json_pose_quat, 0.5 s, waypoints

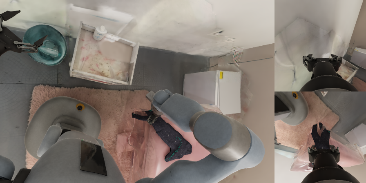R 279 -394 230, -32 -52 -80, 86 -52 0, 80. L 418 323 403, 91 -29 -30, -30 -96 2, 103. Camera 268 131 1025, 14 -39 -91, 39 -83 41
{"right": {"position": [0.279, -0.394, 0.230], "rotation": [0.155, 0.825, 0.466, -0.279], "gripper": 0.080}, "left": {"position": [0.418, 0.323, 0.403], "rotation": [0.095, 0.797, -0.115, 0.585], "gripper": 0.103}}

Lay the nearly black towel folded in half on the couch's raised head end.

{"right": {"position": [0.281, -0.393, 0.236], "gripper": 0.040}}
